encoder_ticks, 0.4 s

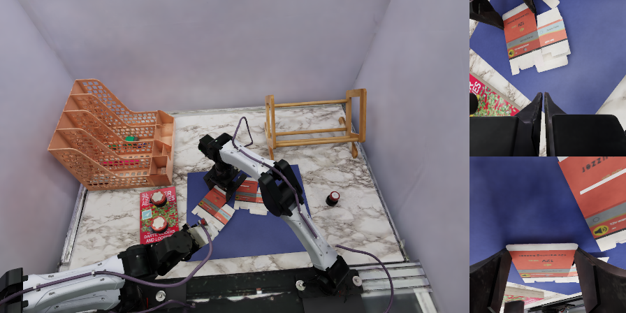R joints 39 144 127 -76 1 80, 340 18 18, -4 -3 -100, -66 -75 5, 78. L joints -71 50 22 -9 -25 6, 161 97 93, 65 -52 -55, -75 -56 -35, 3. Camera -127 -18 934, 56 -2 -83, -7 -100 -2
2493,3684,3493,1186,2054,2963,78,1239,2618,2296,1944,1758,2121,3

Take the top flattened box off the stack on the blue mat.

2489,3664,3475,1201,2056,2991,73,1298,2768,2206,2295,1795,2169,0
